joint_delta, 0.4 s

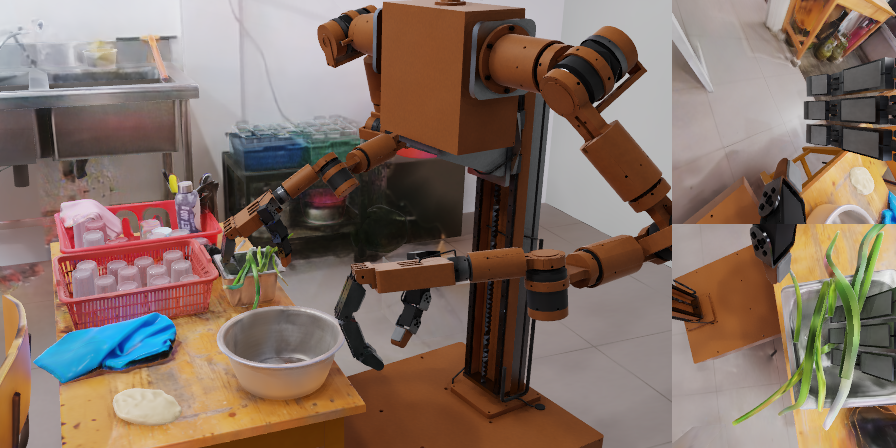R joints 74 -85 -104 -97 136 -38 -118, 318 -309 110, -51 43 -74, -14 81 57, 89, tips -131 -41 141, -193 -140 127, -170 -171 124, -146 -197 111. L joints -59 -57 -111 113 -119 -30 -80, 459 426 258, -9 23 -97, 94 35 0, 43, tips -136 60 127, -139 111 128, -112 135 126, -88 160 115. Torso joints 601. Base. Camera 1137 1404 913, -47 -81 -34, -86 51 0

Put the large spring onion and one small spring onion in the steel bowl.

R430521474558116546886517t501505503i478485490m478484490r480485490 L500500500500500500500499t500500500i500500500m500500500r499501500 B500500499
